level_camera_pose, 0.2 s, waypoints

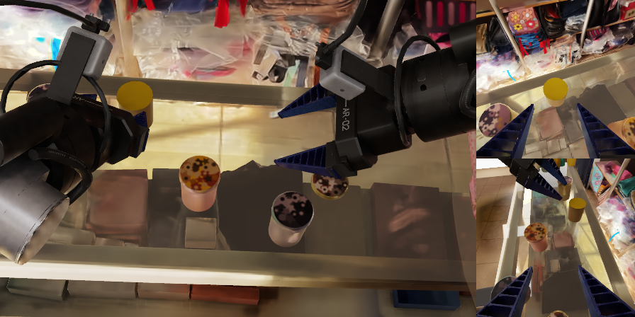R 104 633 393, -81 58 8, 10 0 100, 65. L -96 643 432, 27 60 75, 94 0 -34, 63. Camera 738, 7 87 49, 100 -8 0
R526658348419558508510500600065 L476661358527560575594500466063

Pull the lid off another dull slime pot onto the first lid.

R509655349419558505506500600066 L462660357534560573591500458064
